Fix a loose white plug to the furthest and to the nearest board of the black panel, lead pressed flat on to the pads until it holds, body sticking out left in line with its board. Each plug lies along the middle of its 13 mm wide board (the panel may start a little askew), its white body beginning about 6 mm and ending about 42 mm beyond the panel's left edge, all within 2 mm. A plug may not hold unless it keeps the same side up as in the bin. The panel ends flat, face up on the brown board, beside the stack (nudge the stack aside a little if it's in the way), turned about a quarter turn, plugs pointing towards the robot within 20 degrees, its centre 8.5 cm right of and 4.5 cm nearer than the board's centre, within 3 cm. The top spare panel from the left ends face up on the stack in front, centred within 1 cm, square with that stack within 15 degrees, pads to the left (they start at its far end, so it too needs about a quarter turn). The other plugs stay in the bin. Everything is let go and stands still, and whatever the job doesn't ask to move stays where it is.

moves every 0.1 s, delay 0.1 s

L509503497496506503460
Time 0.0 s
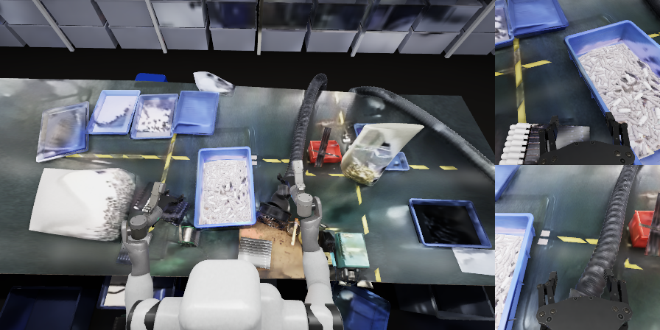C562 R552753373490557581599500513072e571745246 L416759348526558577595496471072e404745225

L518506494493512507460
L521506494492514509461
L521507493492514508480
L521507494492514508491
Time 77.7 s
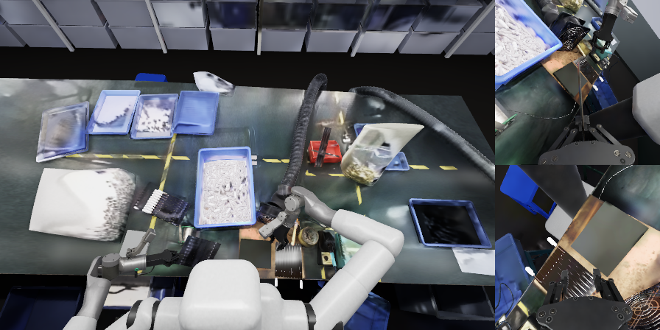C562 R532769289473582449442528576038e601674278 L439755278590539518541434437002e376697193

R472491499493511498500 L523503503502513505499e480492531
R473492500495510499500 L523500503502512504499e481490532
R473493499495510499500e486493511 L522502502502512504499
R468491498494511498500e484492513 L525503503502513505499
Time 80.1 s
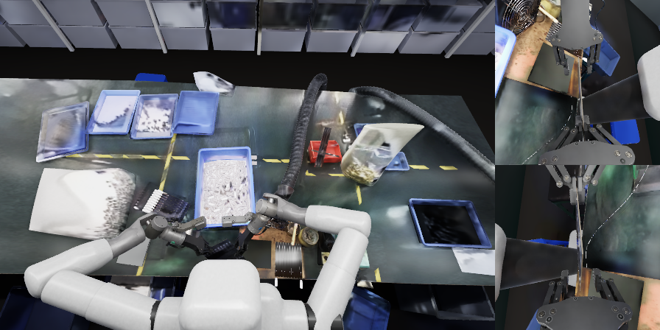C562 R489766282451570448485553584038e586680290 L467759282578558477515447417002e369672252

R498500498
R499500499
R499500499
hold
hold
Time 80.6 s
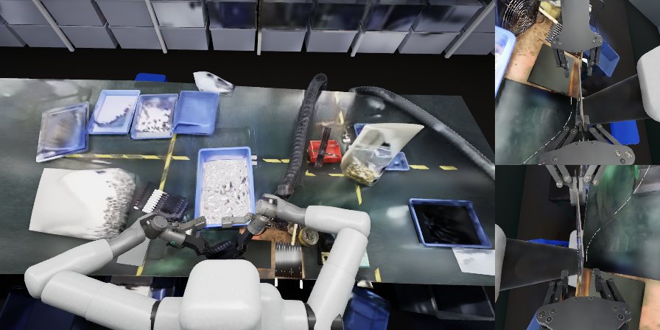C562 R489766281451570447485553584038e586681290 L467759282578558477515447417002e368673252

hold
hold
hold
R500500500500500500461
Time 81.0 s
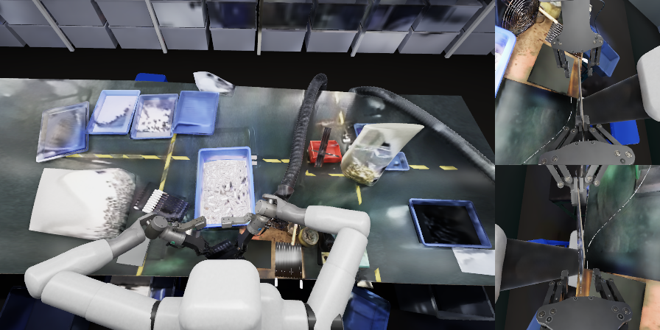C562 R489766281451570447485553584038e586681290 L467759282578558477515447417002e368673252

R500500500500500500461
R500500500500500500474
R500500500500500500494
hold
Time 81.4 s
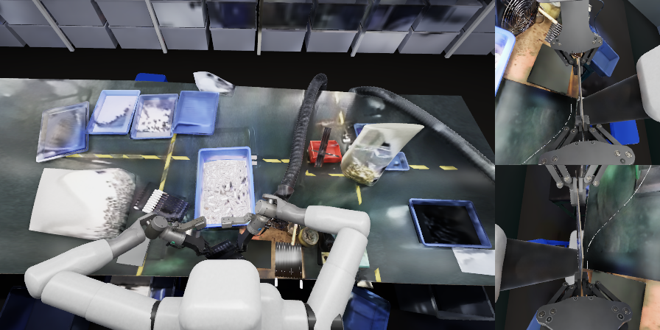C562 R489766281451570447485553584002e586681290 L467759282578558477515447417002e368673252

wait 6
L499500500500499500529
L499500500500499500529
L500499500500500500522
L500499500500501500505
